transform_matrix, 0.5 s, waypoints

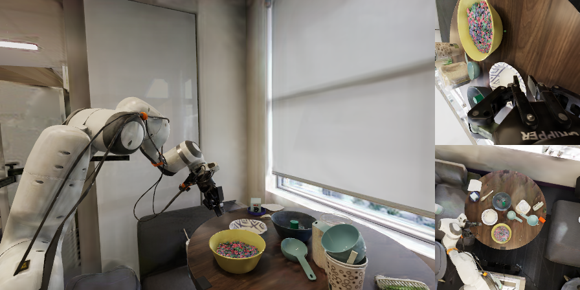R 549 196 86, 17 -63 -75, -21 72 -66, 25. Camera 171 -556 418, 44 89 -7, 90 -44 -2
matrix: -0.963 -0.206 0.173 0.549 -0.269 0.724 -0.635 0.196 0.006 -0.658 -0.753 0.086; gripper: 0.025

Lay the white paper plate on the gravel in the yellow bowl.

matrix: -0.967 -0.177 0.184 0.609 -0.255 0.659 -0.707 0.221 0.004 -0.731 -0.682 0.073
